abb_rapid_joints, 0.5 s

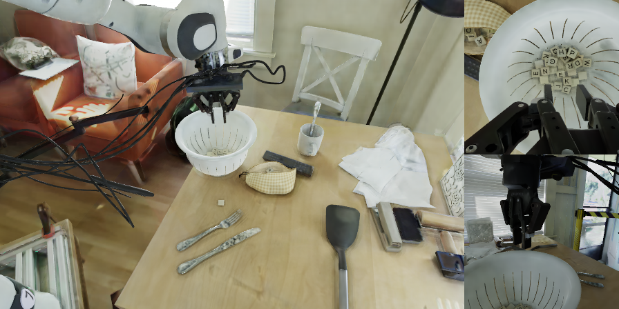R joints 11 21 12 -104 -9 125 -33, 602 224 224, 3 -3 -100, -87 49 -5, 30. Camera 328 -348 688, 35 63 -70, 87 -50 -2
MoveAbsJ [10.7,21.3,11.8,-103.9,-9.1,124.9,-32.8], vmax, fine, tool0;
g_MoveTo 30.3;

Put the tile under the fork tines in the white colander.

MoveAbsJ [9.1,22.0,13.3,-103.4,-6.7,124.1,-35.3], vmax, fine, tool0;
g_MoveTo 30.2;
